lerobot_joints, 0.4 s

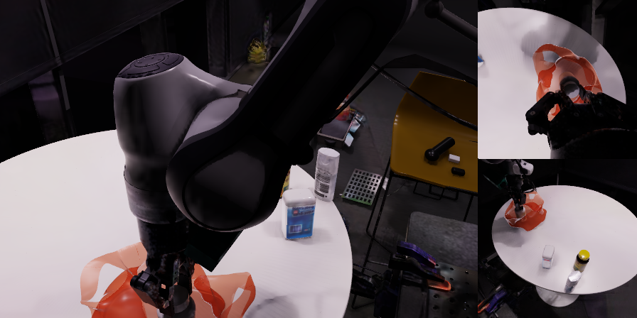R joints 8 15 8 -130 1 144 22, 512 152 102, 0 2 -100, 10 100 2, 40. Camera 273 506 595, 32 -79 -53, -93 -38 0
{"j1.pos": 8.5, "j2.pos": 15.4, "j3.pos": 8.1, "j4.pos": -130.5, "j5.pos": 1.3, "j6.pos": 144.4, "j7.pos": 21.9, "grip.pos": 45}

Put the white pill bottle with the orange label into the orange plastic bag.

{"j1.pos": 9.1, "j2.pos": 15.4, "j3.pos": 7.7, "j4.pos": -131.5, "j5.pos": -0.4, "j6.pos": 145.4, "j7.pos": 23.2, "grip.pos": 0}
